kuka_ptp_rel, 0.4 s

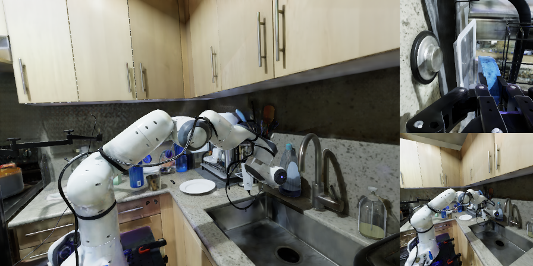R joints -5 56 7 -75 86 114 -42, 792 209 259, 30 93 -21, 6 20 98, 12. Camera 36 -669 632, 45 89 -11, 89 -46 -6

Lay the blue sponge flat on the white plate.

PTP_REL {A1 -3.01, A2 -4.73, A3 -0.99, A4 -6.54, A5 -0.76, A6 -2.91, A7 -1.92}
GRIP(0.0)
